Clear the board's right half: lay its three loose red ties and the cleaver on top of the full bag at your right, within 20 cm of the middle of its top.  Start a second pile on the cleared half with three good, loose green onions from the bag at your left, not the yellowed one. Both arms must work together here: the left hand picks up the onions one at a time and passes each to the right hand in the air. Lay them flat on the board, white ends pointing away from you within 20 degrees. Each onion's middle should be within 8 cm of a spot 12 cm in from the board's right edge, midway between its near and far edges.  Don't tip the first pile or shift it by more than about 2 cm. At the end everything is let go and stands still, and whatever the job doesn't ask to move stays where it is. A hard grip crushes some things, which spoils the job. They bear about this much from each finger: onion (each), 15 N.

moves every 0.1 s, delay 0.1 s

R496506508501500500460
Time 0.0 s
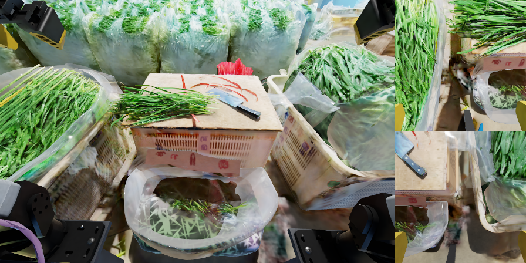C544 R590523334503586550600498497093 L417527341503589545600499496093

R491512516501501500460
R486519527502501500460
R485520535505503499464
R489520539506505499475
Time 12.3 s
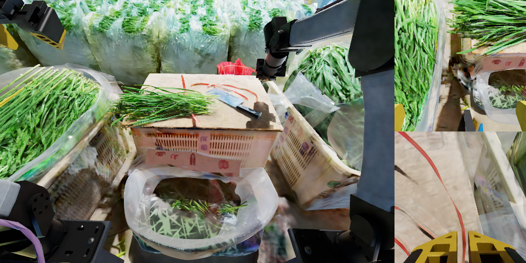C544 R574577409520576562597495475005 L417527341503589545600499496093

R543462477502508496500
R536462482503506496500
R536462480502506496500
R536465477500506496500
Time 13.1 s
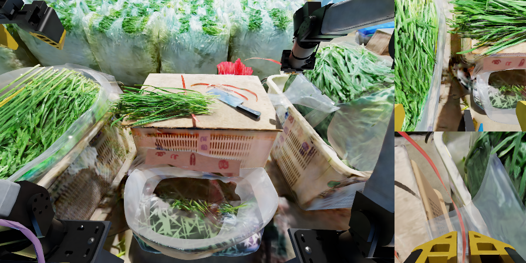C544 R594567403532573561592491463005 L417527341503589545600499496093

R540468470498507496500
R533471473498506497500
R533470473499506496500
R533469473499506496500
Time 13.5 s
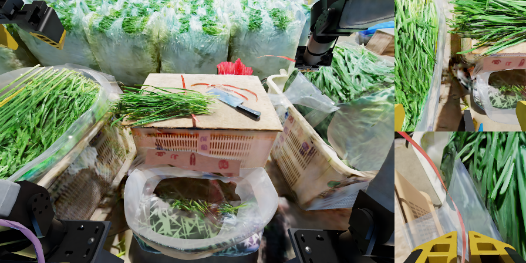C544 R604562398537573558590489457005 L417527341503589545600499496093

R538466470499507496500
R532469473499506496500
R533468473499506496500
R533467473499506496500
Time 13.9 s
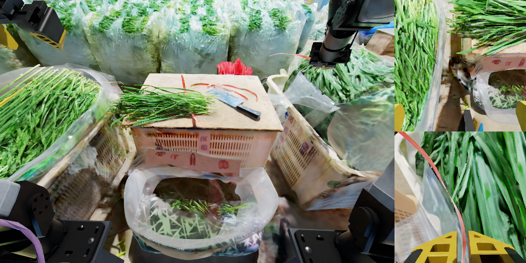C544 R615559394542572555586487452005 L417527341503589545600499496093

R537463471499507496500
R530463475501506496500
R531457476502506496500
R531454476502505496500
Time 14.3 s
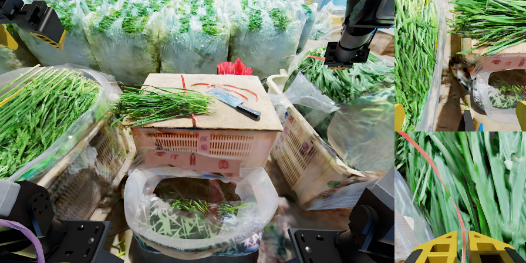C544 R624557389547573551583484447005 L417527341503589545600499496093

R538452473502507495500
R530457476502505496500
R528459475502505496500
R527459475501505496500
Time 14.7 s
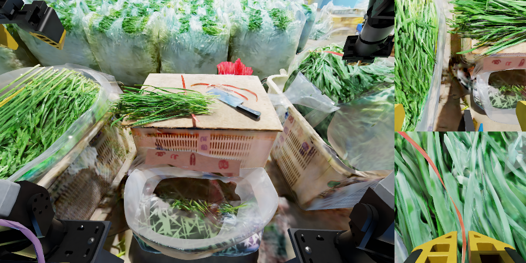C544 R635552385551571548579482442005 L417527341503589545600499496093

R530457474502506496500
R525459477502505496500
R520470478501504496500
R515478480500503497500
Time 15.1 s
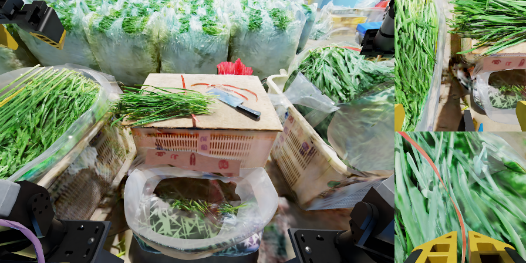C544 R644547381555570546576481438005 L417527341503589545600499496093

R515482480500504497500
R513482482501504497500
R508486484501503497500
R504489487501501498500
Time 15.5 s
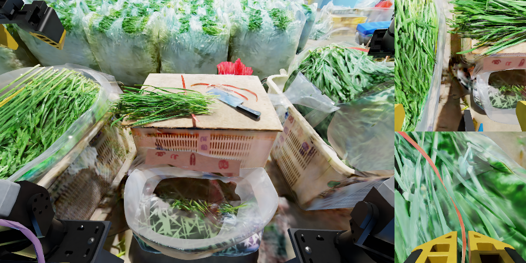C544 R648547379557570544574480436005 L417527341503589545600499496093

R503491488
R504488490503501497500
R503490489502501497500
R503492488502501498500
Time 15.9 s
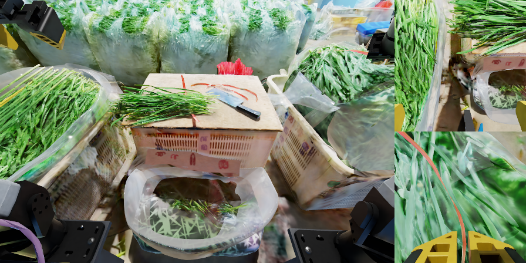C544 R648549379557569544574479436005 L417527341503589545600499496093

R503491488
R503489488
R503488488
R503488488
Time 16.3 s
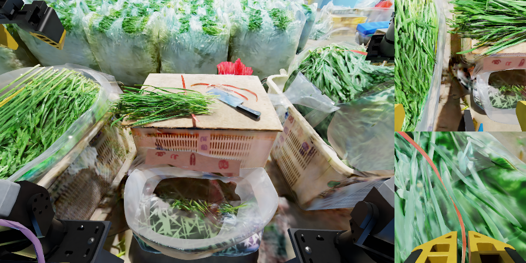C544 R648550379558568545574480436005 L417527341503589545600499496093

R503488488
R503488488
R503489489
R501490491
R498493495
R497498498
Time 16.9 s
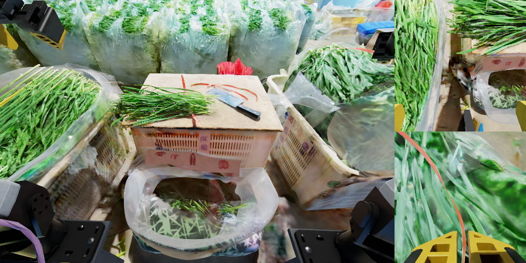C544 R649546376559567545573479435005 L417527341503589545600499496093

R497502499
R497504500
R498503500
R498502501
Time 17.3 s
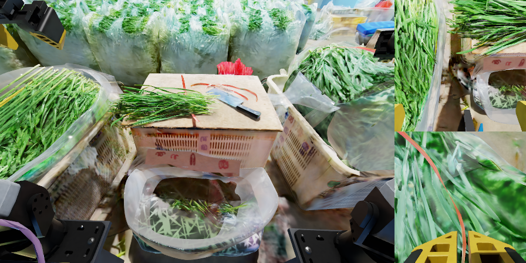C544 R649546375559568544573479435005 L417527341503589545600499496093

R499501501
hold
hold
hold
R500500501500500500514
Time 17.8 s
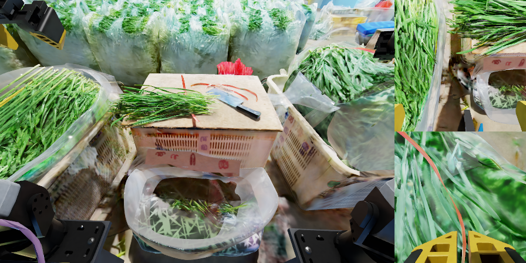C544 R649547375559568544573479435005 L417527341503589545600499496093

R500500501500500500514
R500501501500500500509
hold
hold
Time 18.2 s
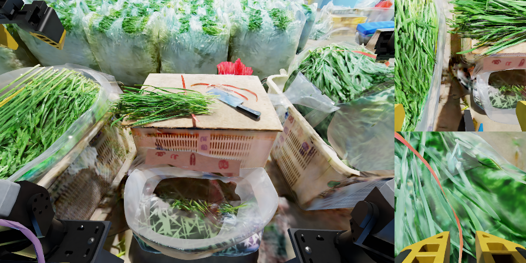C544 R649547375559568544573479435018 L417527341503589545600499496093

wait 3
R495489502
R490478504
R477481510500495501500
R465489515501489502500
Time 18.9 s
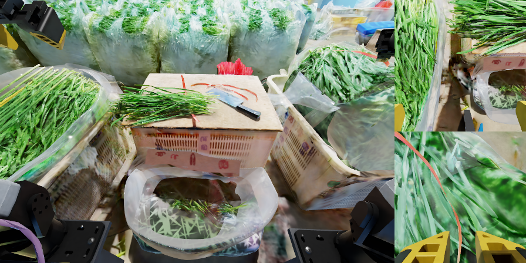C544 R647542376559567545573478436018 L417527341503589545600499496093

R463504513499488504500
R460511512499486505500
R458514512500485505500
R454515513501483505500
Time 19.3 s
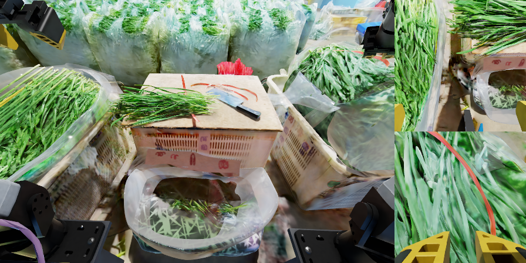C544 R637547379552571547580478444018 L417527341503589545600499496093

R464505514504486504500
R465501518506486503500
R464500520508485503500
R457504522507484504500
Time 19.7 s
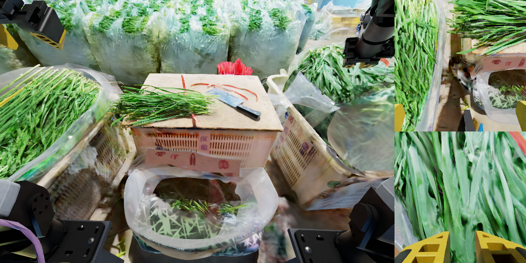C544 R626554381544575550587480454018 L417527341503589545600499496093

R465500519507486503500
R465500520507487503500
R464503520507487503500
R457508521507486504500
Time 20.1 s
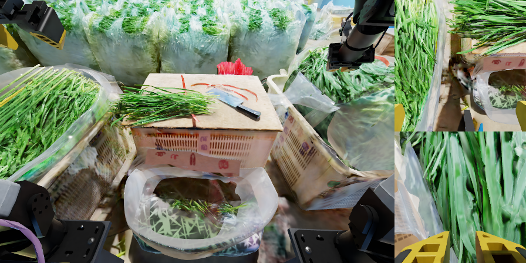C544 R617558384536576554591482463018 L417527341503589545600499496093

R464504519506488504500
R464505519506486504500
R464507521506484505500
R459513521505482505500
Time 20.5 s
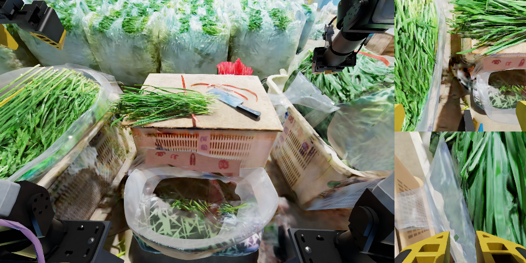C544 R607561388529576559595485473018 L417527341503589545600499496093

R454518522504480506500
R452522523503479506500
R452526523502479507500
R451531522501479507500
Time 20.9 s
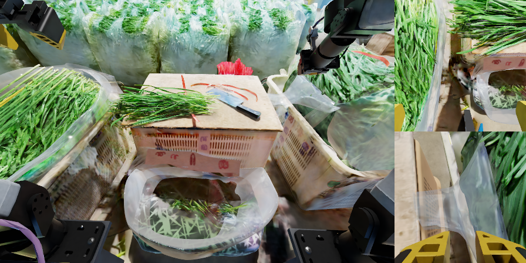C544 R596564392517575564599489488018 L417527341503589545600499496093

R450533521501479507500
R450532521501479507500
R461524517502483506500
R463522516502484506500
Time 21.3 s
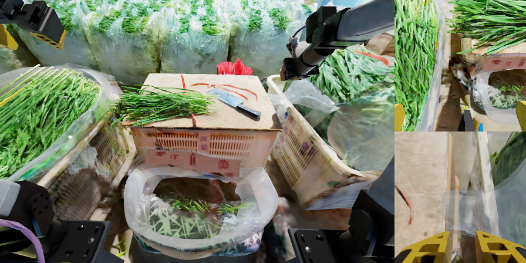C544 R584573396503577564600493504018 L417527341503589545600499496093

R464519516502485506500
R463521516502485506500
R464520515502486505500
R470513515503488505500
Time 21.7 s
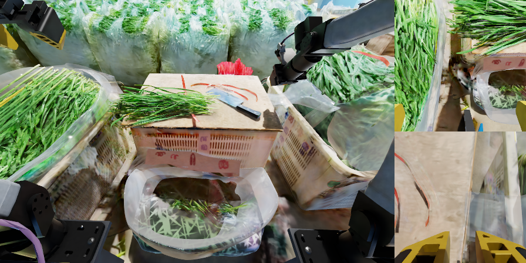C544 R576578398495578562599496514018 L417527341503589545600499496093

R474508515504489505500
R477506515504490505500
R478505515504491505500
R478504515504491504500
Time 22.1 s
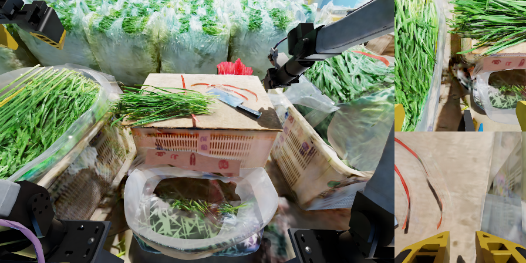C544 R572581399490578561598498519018 L417527341503589545600499496093

R478502516504491504500
R479501516505492504500
R479502515505492505500
R482501513504493504500
